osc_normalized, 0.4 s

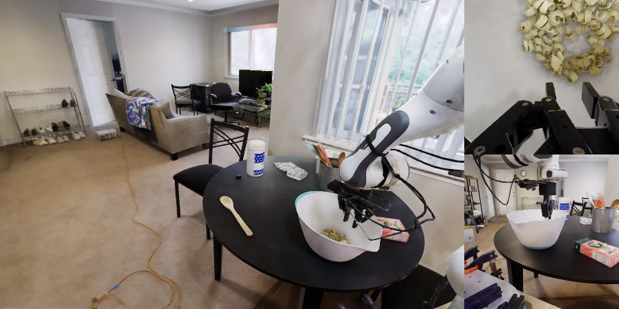R 416 -105 126, -1 0 -100, 98 20 -1, 34. Camera -98 523 706, 87 -26 -41, -29 -96 1

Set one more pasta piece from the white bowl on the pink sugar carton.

[-0.002, 0.004, -0.013, 0.001, -0.006, -0.003, 0.21]
